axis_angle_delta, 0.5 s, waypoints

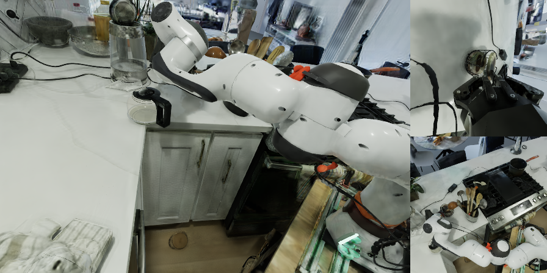R 795 -21 109, 21 -70 -69, 21 -65 73, 12. Camera 223 631 439, 44 -65 -62, -74 -65 17

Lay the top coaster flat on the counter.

position: -0.3 0.1 1.4; rotation: -0.71 -0.46 -0.53 1.6; gripper: 0.0
